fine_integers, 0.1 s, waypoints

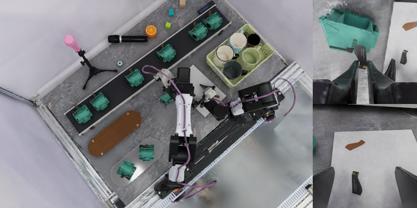R 278 -57 46, 99 3 -12, 4 -100 3, 83. L 314 48 101, 33 7 -94, 15 -99 -2, 10. Camera 138 300 1402, 15 -12 -98, -62 -78 0
27751,-5732,4626,-23488,-739,-20784,8254,31407,4784,10143,-30461,-2210,-5320,973

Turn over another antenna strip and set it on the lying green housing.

27731,-5718,4548,-23587,-682,-20678,8295,31251,4908,9743,-30433,-2288,-5306,492
